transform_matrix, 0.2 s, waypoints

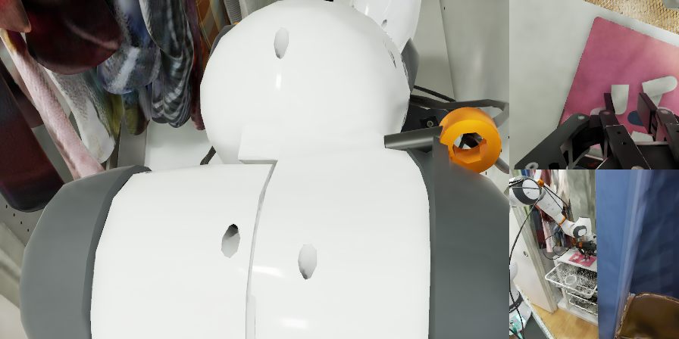R 600 93 39, -1 0 -100, -58 81 0, 30. Camera 149 61 869, 41 15 -90, 31 -95 -2
matrix: -0.812 -0.584 -0.006 0.600 -0.584 0.812 0.001 0.093 0.004 0.004 -1.000 0.039; gripper: 0.030

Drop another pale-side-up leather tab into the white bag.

matrix: -0.812 -0.583 -0.003 0.605 -0.583 0.812 -0.004 0.092 0.005 -0.002 -1.000 0.023
